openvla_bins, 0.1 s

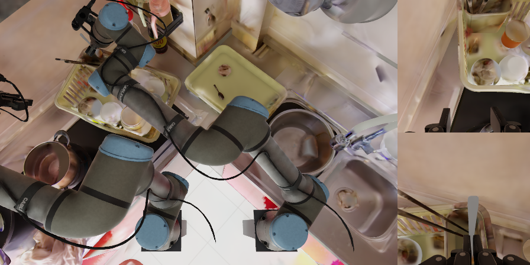R -396 -327 1055, -52 -1 85, 44 -86 26, 6. L -593 -110 945, 19 -9 98, 93 35 -15, 49. Camera 1218, -4 -30 -95

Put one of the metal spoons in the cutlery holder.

127 131 139 128 128 128 1 128 128 128 128 128 128 141
